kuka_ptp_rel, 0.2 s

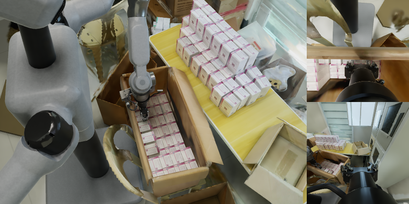R joints -131 51 109 122 49 -33 -53, 301 -445 280, 75 32 -58, 40 -92 2, 88. L joints 152 65 -72 -113 17 10 46, 277 97 -77, 0 0 -100, -8 100 0, 58. Camera 190 -550 1131, 11 51 -86, 98 -21 0

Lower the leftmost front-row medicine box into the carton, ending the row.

L: PTP_REL {A1 -2.67, A2 -1.00, A3 -0.66, A4 -2.38, A5 -1.34, A6 -0.36, A7 1.31}
L: GRIP(56.7)
